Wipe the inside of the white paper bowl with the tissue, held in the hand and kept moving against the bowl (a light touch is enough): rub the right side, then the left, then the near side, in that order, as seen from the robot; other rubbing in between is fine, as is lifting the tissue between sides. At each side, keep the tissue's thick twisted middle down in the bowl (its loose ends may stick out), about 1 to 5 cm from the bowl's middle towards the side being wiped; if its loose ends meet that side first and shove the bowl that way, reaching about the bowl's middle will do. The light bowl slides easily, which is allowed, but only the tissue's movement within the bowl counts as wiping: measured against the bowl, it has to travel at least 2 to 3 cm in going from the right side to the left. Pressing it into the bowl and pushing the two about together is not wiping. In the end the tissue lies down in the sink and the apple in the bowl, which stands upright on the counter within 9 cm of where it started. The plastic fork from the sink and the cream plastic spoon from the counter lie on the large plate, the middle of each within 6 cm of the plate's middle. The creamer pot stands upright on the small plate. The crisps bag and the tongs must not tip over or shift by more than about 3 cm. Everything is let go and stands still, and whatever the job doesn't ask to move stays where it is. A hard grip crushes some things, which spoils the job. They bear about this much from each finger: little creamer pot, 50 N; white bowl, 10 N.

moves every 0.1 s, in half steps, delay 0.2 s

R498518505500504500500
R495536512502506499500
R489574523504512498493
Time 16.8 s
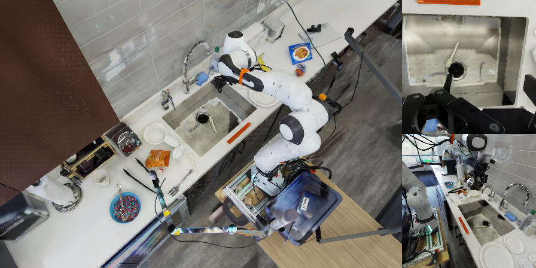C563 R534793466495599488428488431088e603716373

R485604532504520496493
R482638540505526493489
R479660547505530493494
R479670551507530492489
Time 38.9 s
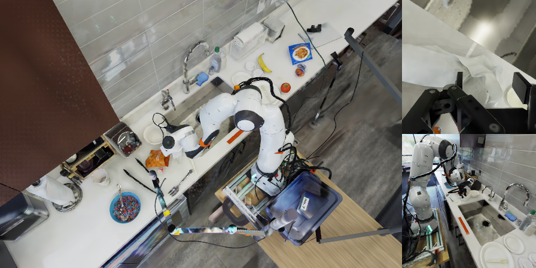C563 R472873417512592538597498474065e552732398

R488516495496498506500
R488512495496498506500
R488510495496498506500
R488508495496498506500
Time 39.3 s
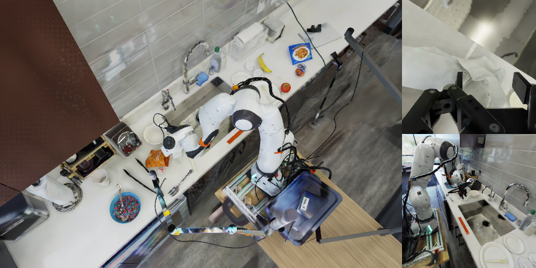C563 R472875418512592538597498474065e550733399

R490508494494500505500
R490508494494500505500
R493508495496500504460
R498506496496500502460
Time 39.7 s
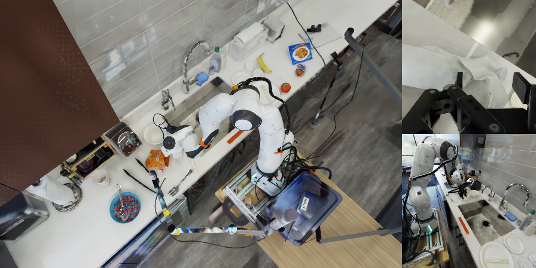C563 R472876417511592538597499474065e550733399

R500504496498500501460
R501502497498500501460
R508488494500500500460
R518476491500500500460
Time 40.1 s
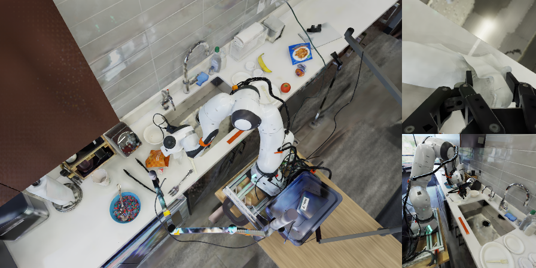C563 R471877417510593536597500475044e550734399

R520446490500500500460
R521418489
R522390491
R525372496
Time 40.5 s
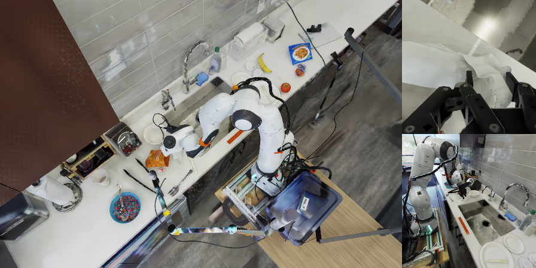C563 R471876417509593536597500474044e550733399

R532380502502498495490
R538396503503498492490
R539426503502498490490
R538448501500496491490
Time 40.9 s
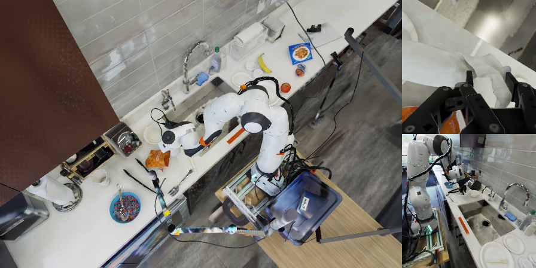C563 R468860415506593535596504473043e558727393

R537468502500496491490
R537480502500498491490
R534486501500498491490
R531488500500498491490
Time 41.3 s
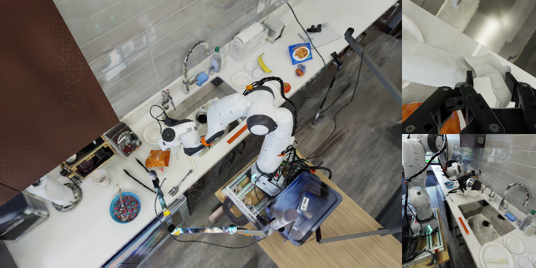C563 R469853416506593536596504474043e563724390

R531488500500498491490
R530486501500498491490
R525486501499498494490
R518488500
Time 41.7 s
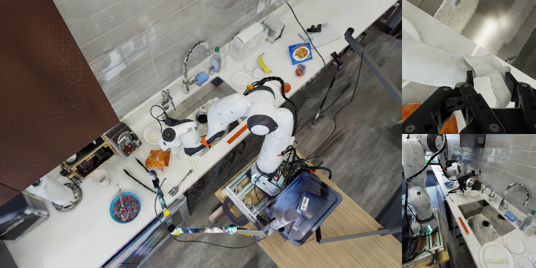C563 R471853416507593536597502474043e564724389

R509492500
R504498500
hold
R497504499
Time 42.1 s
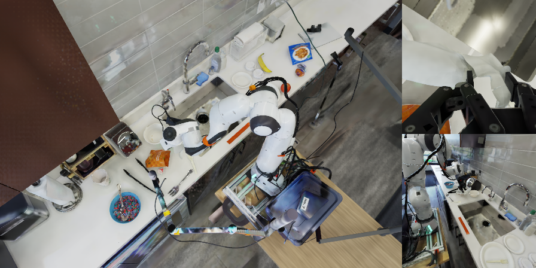C563 R473851416509593536597500475042e566723388

R496504500
R496504500
R496504500
R496504500
R496504500
R496504500
R496504500
R496504500
R496502500
R496502500
R494500501
R494500501
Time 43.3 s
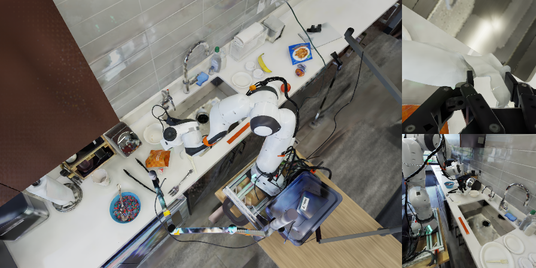C563 R474852416509593536597500475042e566723388

R494500501
R496500500
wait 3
R487500506501510506490
R475500513505520513490
R447502524507538528490
R428504534508554538490
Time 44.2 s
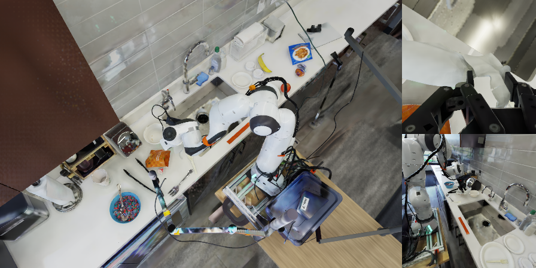C563 R473852416509593536597500474042e565723388

R406506545511566548490
R394508551510576555490
R394510547508574556490
R400510541506568553490
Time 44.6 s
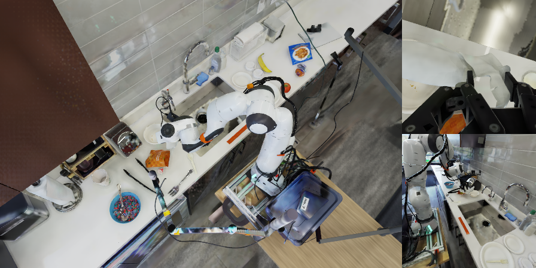C563 R463851421501593537584519449042e562725391

R410510534505564549490
R414508530503560550490
R414510530501562551490
R415514532500564554490
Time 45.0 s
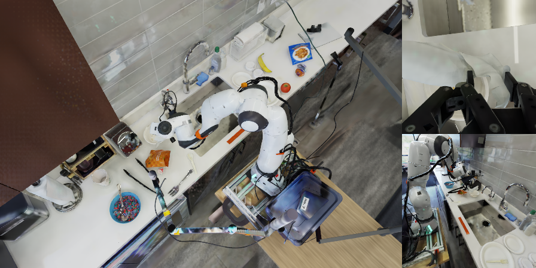C563 R450852428491591540553538424042e556729396

R426518526499554547490
R438520520497544539490
R445530516503524537490
R445538516509508536490
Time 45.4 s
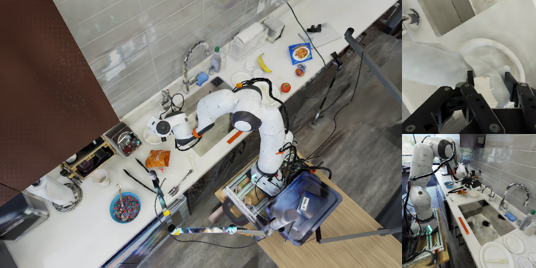C563 R440854433482589543517546413042e550733398

R454556512514498538490
R465572506514494538490
R473578505513492534490
R476576505509492531490
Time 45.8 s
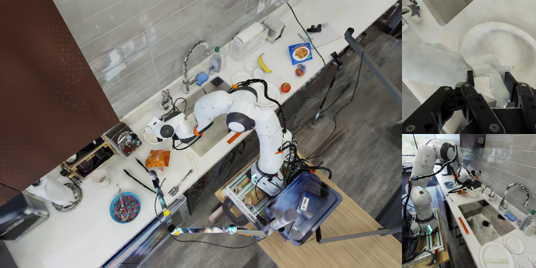C563 R433859437469582548503551414041e545737399

R478558509505494522490
R479540511503496514490
R494520501500496509490
R507506487501496506490
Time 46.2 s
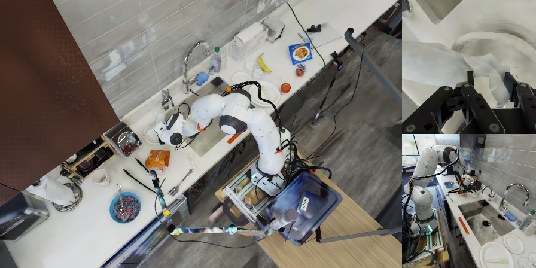C563 R432870440458575551498556417041e539743399

R515500481500496504490
R522498478
R512496487
R501494497
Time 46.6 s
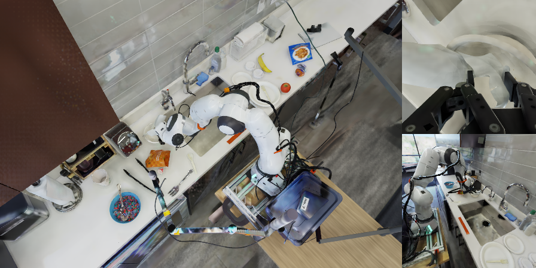C563 R432873441456574551497556417041e538745400

R493492504
R485492505
R498496496
R513502487
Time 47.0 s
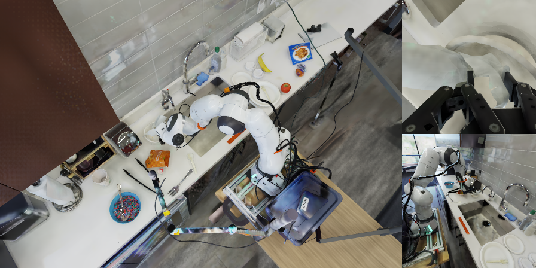C563 R432873441456574552497556417041e538745400

R521506480
R529506477
R516502487
R501496497
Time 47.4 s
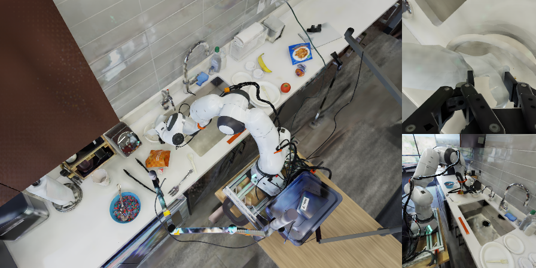C563 R432873442456573552497556418041e538745400

R490492503
R485492505
R493498499
R504504494
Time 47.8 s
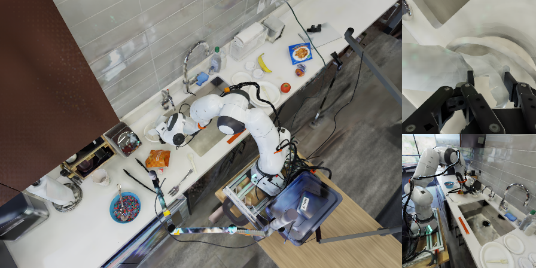C563 R433873443456573552497557418041e538745400

R513510487
R520512486
R521510485
R521508485
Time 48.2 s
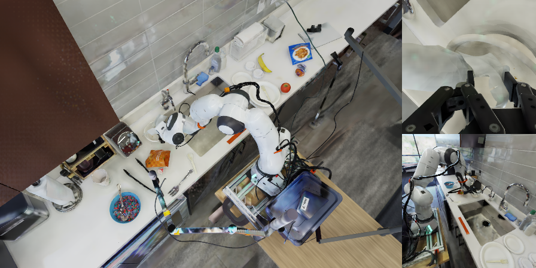C563 R432872443456573552496557418041e538745400

R520504486
R518504487
R518504487
R518502487
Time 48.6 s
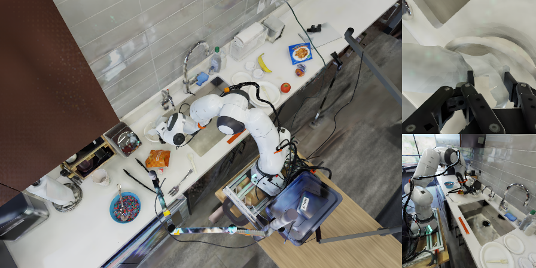C563 R433873443456573552497557418041e538745400

R518502487
R517502489
R513500491
R509498496
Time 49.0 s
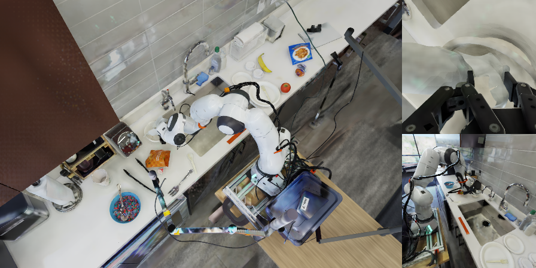C563 R433874442455573551497556417041e538745400

R505498497
hold
hold
hold
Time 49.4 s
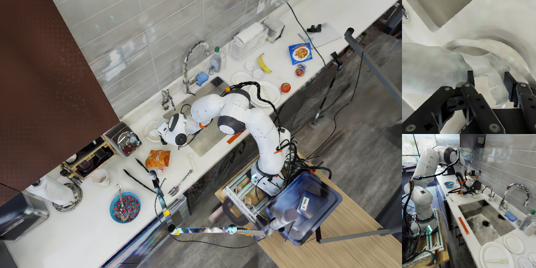C563 R435874441455574551498556417041e539744400

R496498502
R496498500
R496498502
R496498502
R496498500
R496498500
R496498500
R496498500
R496498502
R496498502
R496498502
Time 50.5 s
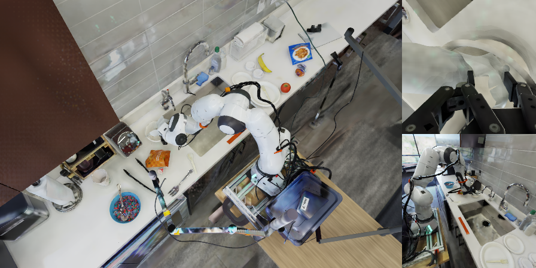C563 R435874441455574550498556417040e539744400

hold
hold
hold
R493496499496508502490
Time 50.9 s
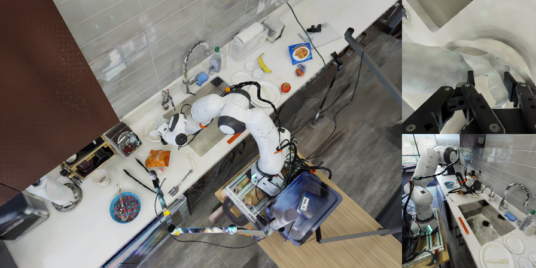C563 R435874441455574551498556417040e539744400

R492494497493518504490
R485490492487536506490
R481488489484550508490
R474488484482562509490
R470492480479568508490
R468500476479572508490
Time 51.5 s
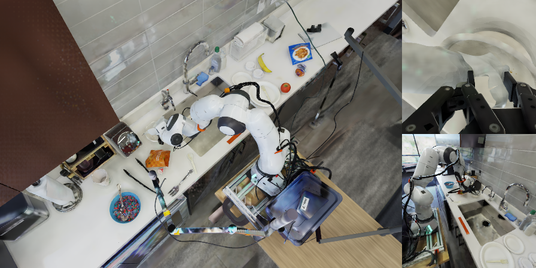C563 R433872440460575552479548415040e538744399

R467508479479574508490
R471522483482566509490
R478532487486560512490
R485540492488550513490
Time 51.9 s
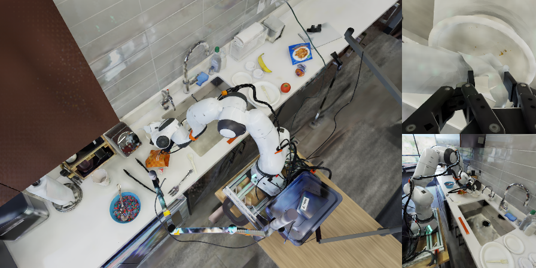C563 R427868437474579556447537423040e536745396

R492540497488544513490
R497536499491536509490
R501530502494528505490
R504520496496520500490
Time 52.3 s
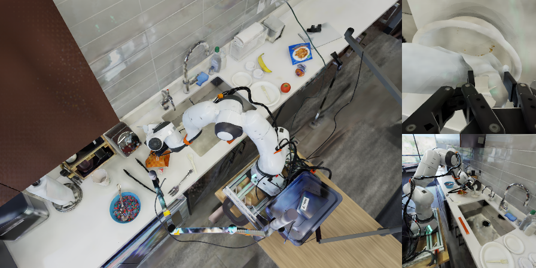C563 R424869435479580556430527435040e533748395

R508514489498514496490
R511510486498510496490
R512508485499508494490
R504510496499508494490
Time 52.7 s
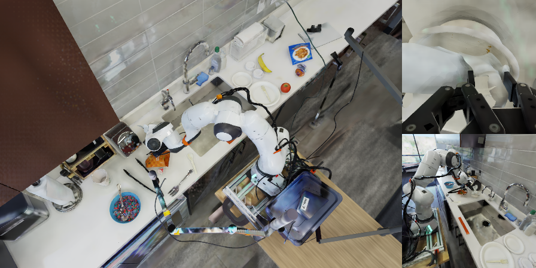C563 R424870435480580556423522441040e532750395

R496510506499508494490
R490510512499506494490
R488514511498506492490
R501520502498506492490
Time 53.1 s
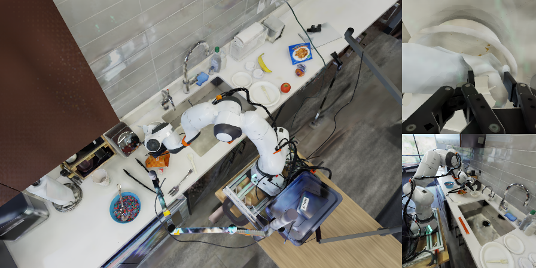C563 R422869434480580557422522441040e532750394

R515526490497504490490
R523526484499504489490
R527524482499504489490
R518522491497504490490
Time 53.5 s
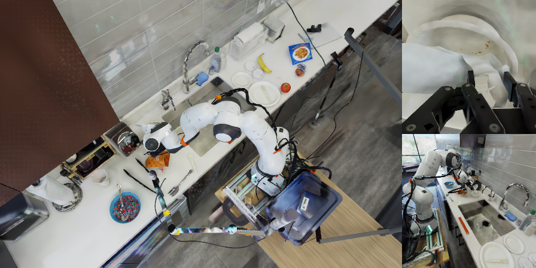C563 R421869435480580557421521442040e531751395

R507520501497504490490
R502518508498504492490
R496518511498504492490
R500520509497504490490
